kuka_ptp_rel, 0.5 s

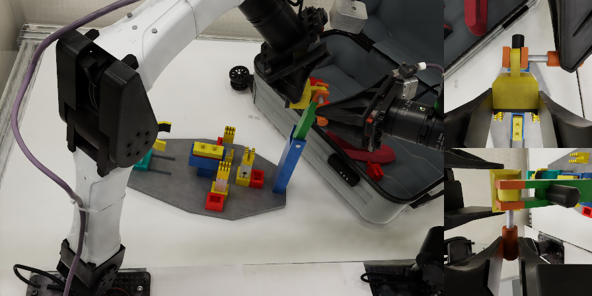R joints 47 41 44 -19 0 80, 172 -62 291, 65 71 -29, -6 -33 -94, 15. L joints -43 104 120 -75 37 45, 229 -26 299, -12 -72 -68, -99 16 0, 46. Camera -252 190 710, 63 -15 -76, -8 -99 13

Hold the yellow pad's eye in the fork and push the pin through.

R: PTP_REL {A1 -4.51, A2 1.93, A3 0.45, A4 1.20, A5 -2.52, A6 -0.79}
R: GRIP(0.0)
L: GRIP(1.4)
